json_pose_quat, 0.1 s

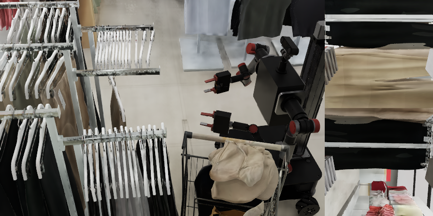R 428 -197 795, 97 22 -1, 0 1 100, 70. L 520 95 790, 90 -44 -1, -1 0 -100, 70. Base. Head 0 -11. Camera 1020 1774 2384, -12 -75 -66, -99 15 0
{"right": {"position": [0.428, -0.197, 0.795], "rotation": [0.442, 0.439, 0.557, 0.549], "gripper": 0.070}, "left": {"position": [0.520, 0.095, 0.790], "rotation": [0.372, -0.379, 0.600, -0.599], "gripper": 0.070}, "base": [0.000, 0.000, 0.000], "head": [0.000, -0.185]}

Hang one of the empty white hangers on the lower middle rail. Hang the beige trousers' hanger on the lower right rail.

{"right": {"position": [0.428, -0.196, 0.809], "rotation": [0.442, 0.439, 0.557, 0.550]}, "left": {"position": [0.520, 0.095, 0.804], "rotation": [0.372, -0.378, 0.600, -0.599]}}
